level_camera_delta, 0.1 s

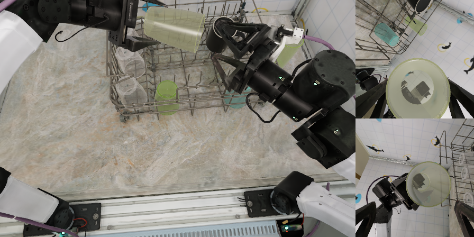R 79 322 313, -72 -7 69, 7 98 16, 95. L -40 337 381, 83 48 29, 21 -75 63, 67. Camera 686, 0 90 44, 100 0 0

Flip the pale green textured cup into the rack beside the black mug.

R523524504496500482501 L495500505513508511473
